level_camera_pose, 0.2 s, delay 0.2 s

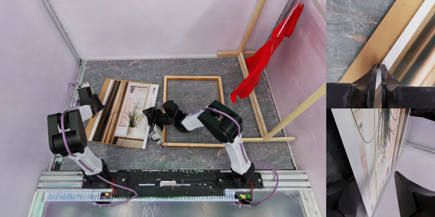R -112 921 490, -89 43 16, -43 -90 5, 51. L -378 927 556, -17 71 68, 89 -18 41, 8. Camera 952, -3 87 50, 100 3 0
R472730373411543516457410505051 L405732389483571568589482541008

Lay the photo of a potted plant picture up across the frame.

R473726372408537515464407506024 L407733388485573567590481540008
